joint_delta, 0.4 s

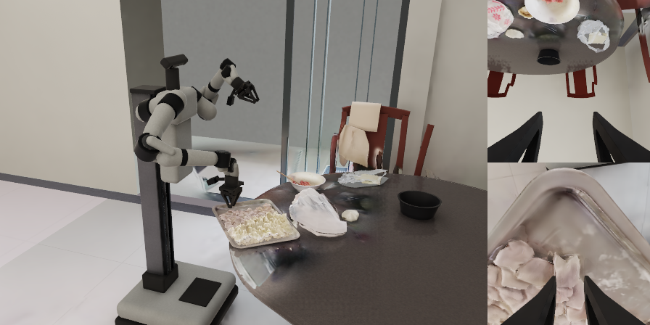R joints -21 65 -43 -129 -49 -36 -77, 311 -149 42, -1 0 -100, 13 99 0, 24. L joints 41 72 119 -141 18 -68 -84, 280 251 399, 78 1 -63, -1 100 0, 44. Camera 906 -1659 820, -32 88 -34, 94 34 0

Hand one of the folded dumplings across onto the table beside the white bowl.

R496491500505501501494501 L498497493502497504507499
